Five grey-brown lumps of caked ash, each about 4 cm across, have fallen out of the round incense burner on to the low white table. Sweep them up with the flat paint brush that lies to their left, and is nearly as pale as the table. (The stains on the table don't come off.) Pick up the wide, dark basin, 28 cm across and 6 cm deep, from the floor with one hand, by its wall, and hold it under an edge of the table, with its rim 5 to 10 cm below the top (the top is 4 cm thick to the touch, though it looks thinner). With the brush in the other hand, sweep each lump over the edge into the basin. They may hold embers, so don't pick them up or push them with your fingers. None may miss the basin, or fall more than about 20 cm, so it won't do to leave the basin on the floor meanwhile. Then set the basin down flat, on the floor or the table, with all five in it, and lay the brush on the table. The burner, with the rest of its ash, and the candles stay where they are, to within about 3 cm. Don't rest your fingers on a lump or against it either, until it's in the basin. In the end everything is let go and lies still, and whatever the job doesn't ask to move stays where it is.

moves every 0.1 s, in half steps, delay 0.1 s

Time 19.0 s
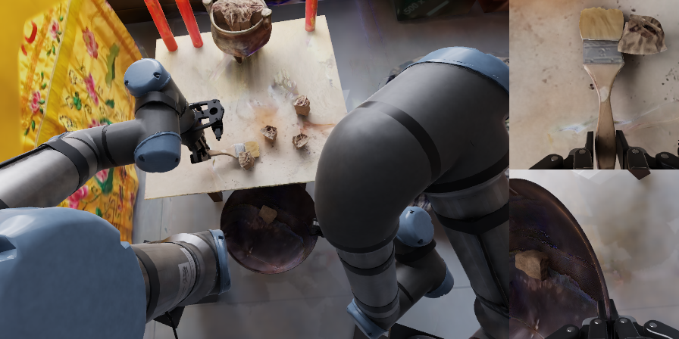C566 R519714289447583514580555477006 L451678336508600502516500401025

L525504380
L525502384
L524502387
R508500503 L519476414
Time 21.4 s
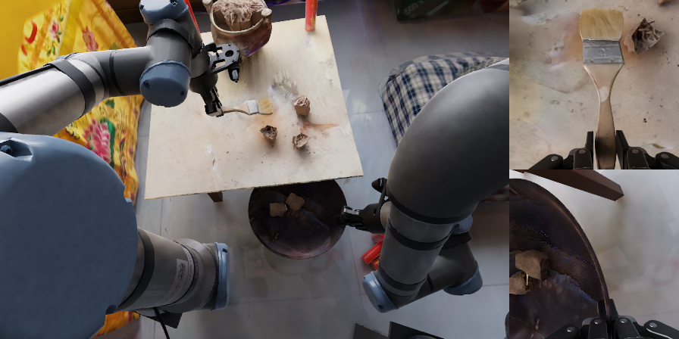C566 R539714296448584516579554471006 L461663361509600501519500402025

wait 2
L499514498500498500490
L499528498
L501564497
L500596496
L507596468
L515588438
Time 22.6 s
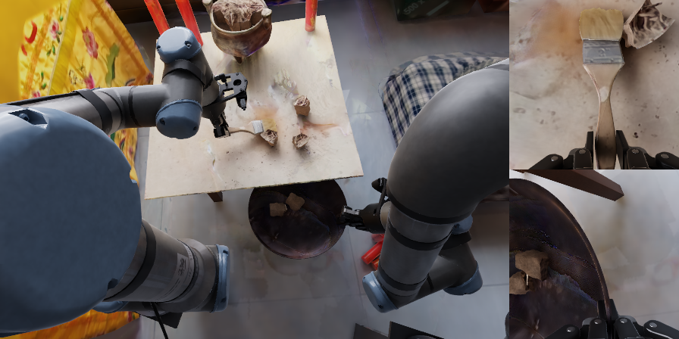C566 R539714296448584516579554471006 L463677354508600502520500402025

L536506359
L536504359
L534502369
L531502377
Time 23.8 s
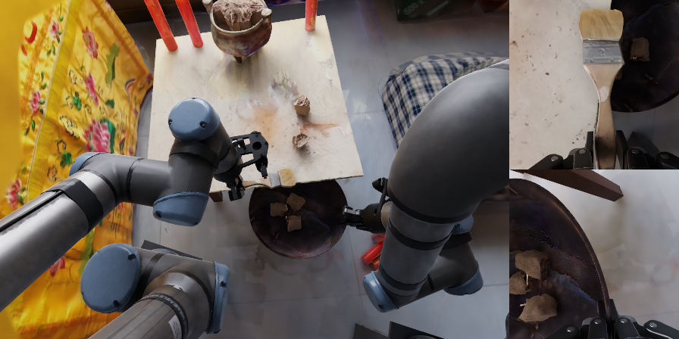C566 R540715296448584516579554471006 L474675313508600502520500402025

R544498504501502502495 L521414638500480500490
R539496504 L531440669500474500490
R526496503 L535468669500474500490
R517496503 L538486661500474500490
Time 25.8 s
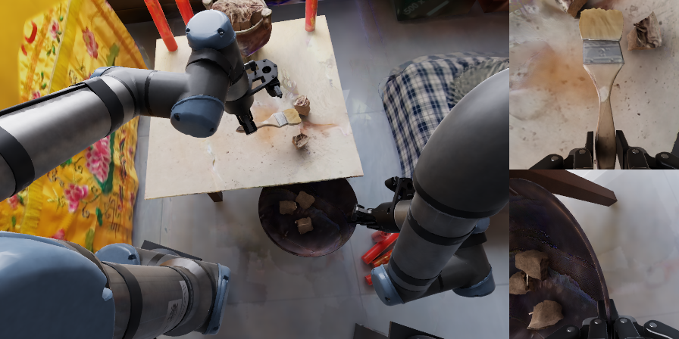C566 R547714297448584517578555470006 L481666348507600503537500407025

L525590440497502508490
L539562409
L549540388
L555522377
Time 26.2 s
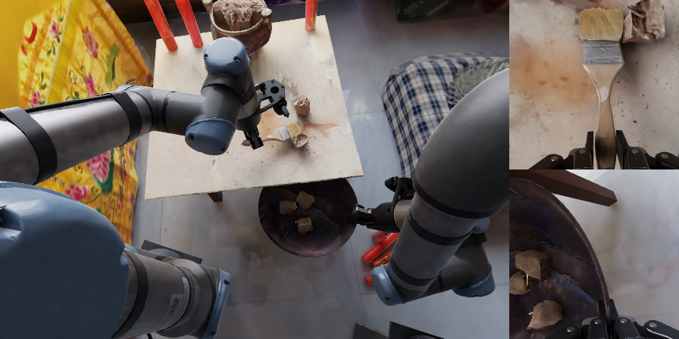C566 R547714297448584517578555470006 L484677342504600502536500407025

L557510372
L553504378
L549502384
L546502390
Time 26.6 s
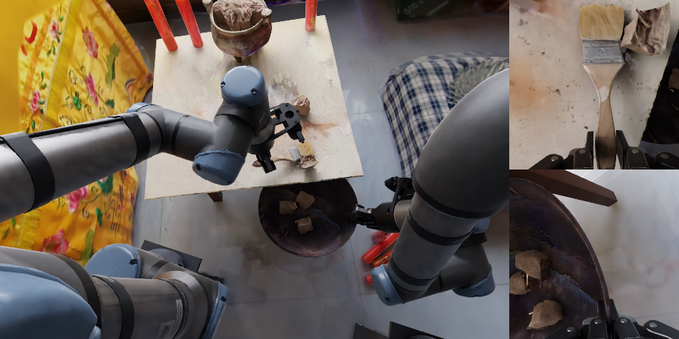C566 R547714297448584517578555470006 L490678327503600502536500407025

L544502395
L542496401
L541492403
R506500499 L525456440
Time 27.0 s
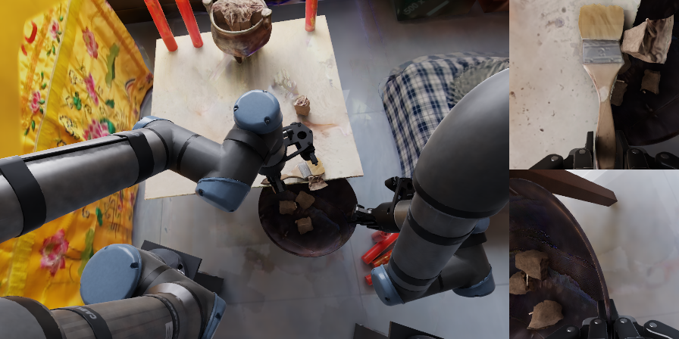C566 R547714297448584517578555470006 L495679316503600502536500407025

R513500500 L509422476
R518500500 L491402542500504500490
R520500500 L479390596500510500490
R514498502 L472414648500516500490
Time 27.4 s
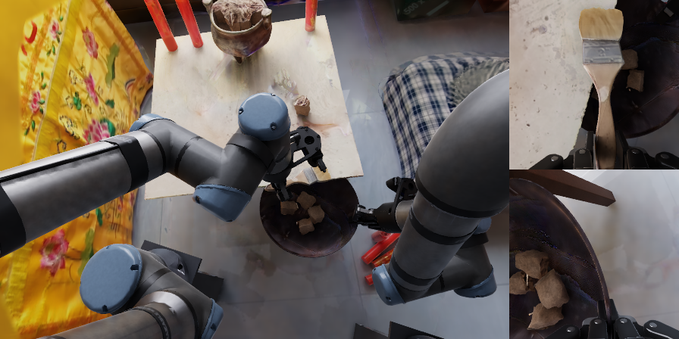C566 R548714297448584517578555470006 L498671311503600502535500406025

R510498502 L471442682500522500490
R504498503 L471466701500526500490
L470486713500528500490
L471494719500530500490
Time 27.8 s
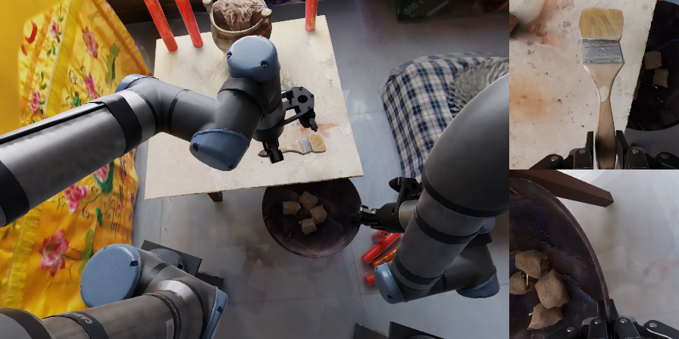C566 R549715297448584517578555470006 L495663331503600501528500404025

L470500724500530500490
L471502721500530500490
L471504719499530498490
L474504698499528498490
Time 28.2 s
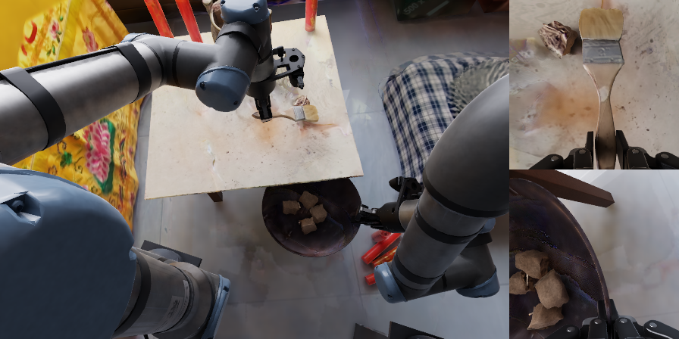C566 R549714297448584517578555470006 L492662354503600501517501401025

L477504677500524500490
L482504636500518500490
L487502603500514500490
L491502566500508500490
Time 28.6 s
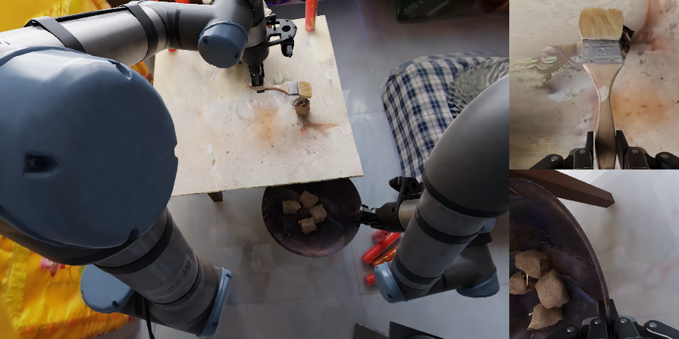C566 R549714297448584517578555470006 L489662380504600501505500400025

L494502538
L496502520
L498502510
L500500504
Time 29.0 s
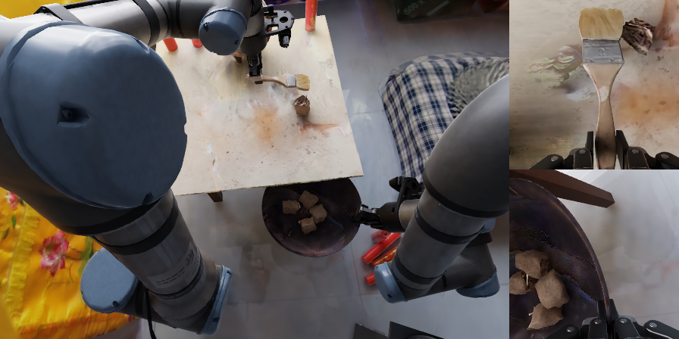C566 R549714297448584517578555470006 L488663386504600501502500400025

L499500503
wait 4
R495502494500498500495 L499516498
R490502489 L499530498499502498490
R476502476 L501566497499502494490
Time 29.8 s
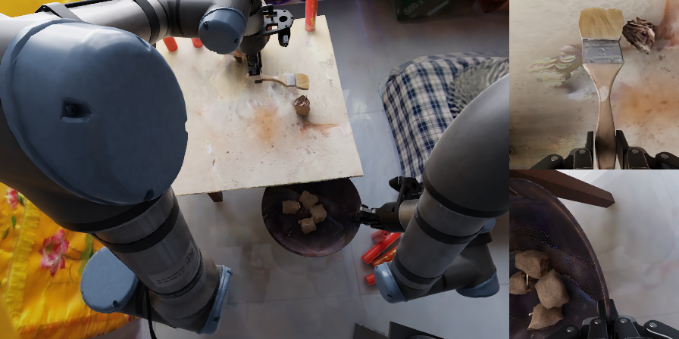C566 R549714297448583517578555470006 L488663386504600500502500400025

R463502464 L500598496498502492490
R454500458 L502598466500500491490
R450500455 L502590435498500492490
R457500460 L507562402499500494490
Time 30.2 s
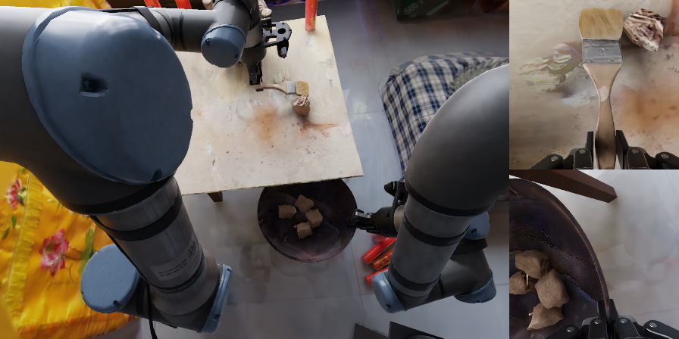C566 R545714293448583517578555471006 L488672385507600500502500400025

R465500468 L508540377
R479500479 L510518362
R487500486 L512508355
R495500494 L512502351
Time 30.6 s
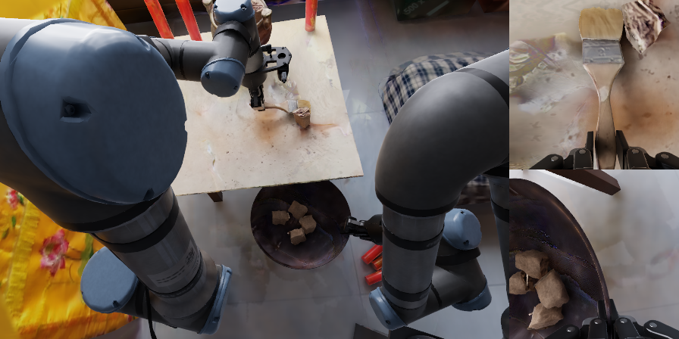C566 R541714289448583517578555471006 L488678372509600499502499400025

R498500496 L512500351
L511500349
L511500349
L512500351
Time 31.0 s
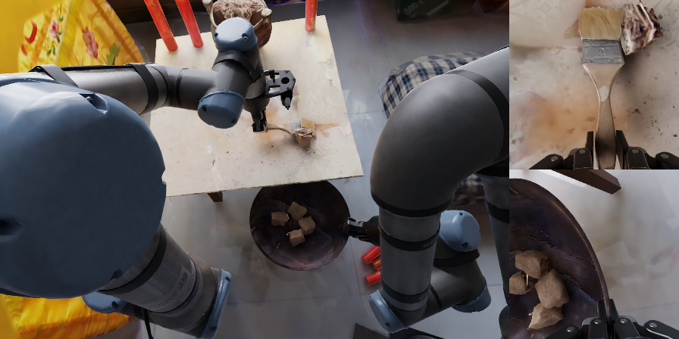C566 R540714289448583517578555471006 L490679354509600500502499400025

L511500354
L510500362
L509500374
L508500381
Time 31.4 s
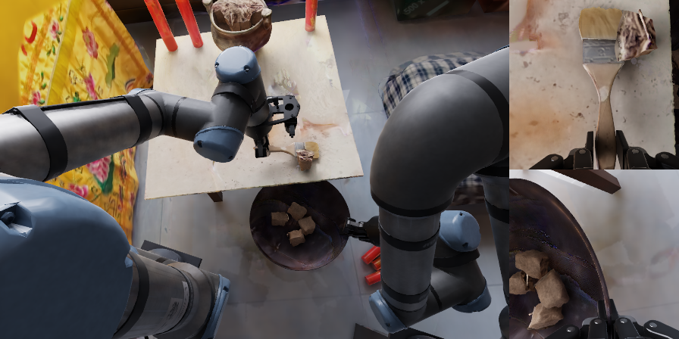C566 R540714289448583517578555471006 L491679337509600500502499400025

L507500388
L504494410
L503488432501500497490
L496476500501500493490
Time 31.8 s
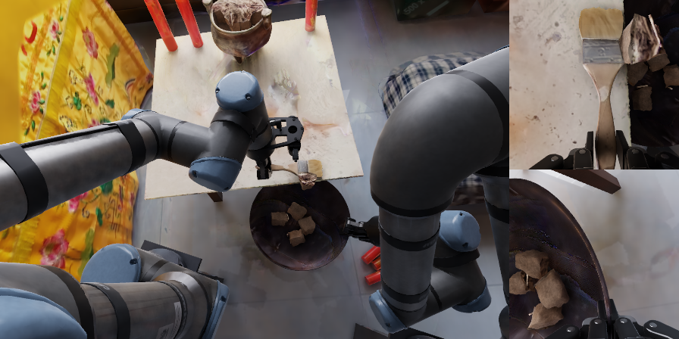C566 R540714289448583517578555471006 L492678324509600500502499400025

L491464560500500487490
L487458599499500485490
L484452625501500484490
L486460611500500487490
